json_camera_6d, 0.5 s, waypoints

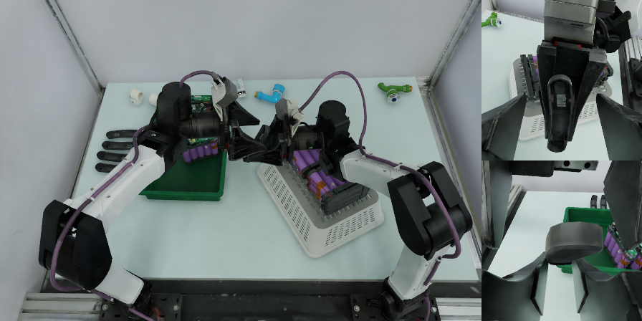R 30 -21 878, -100 9 1, -7 -83 55, 26. L 37 -63 827, 99 -8 14, 15 74 -65, 79. Camera 963, -6 -54 -84
{"right": {"position": [0.030, -0.021, 0.878], "rotation": [-0.060, -0.550, -0.833, -0.071, -0.830, 0.553], "gripper": 0.026}, "left": {"position": [0.037, -0.063, 0.827], "rotation": [0.046, -0.665, -0.746, 0.152, 0.743, -0.652], "gripper": 0.079}}

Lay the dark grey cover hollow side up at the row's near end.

{"right": {"position": [0.030, -0.021, 0.879], "rotation": [-0.060, -0.550, -0.833, -0.067, -0.831, 0.553], "gripper": 0.000}, "left": {"position": [0.037, -0.062, 0.825], "rotation": [0.047, -0.661, -0.749, 0.148, 0.746, -0.649], "gripper": 0.000}}
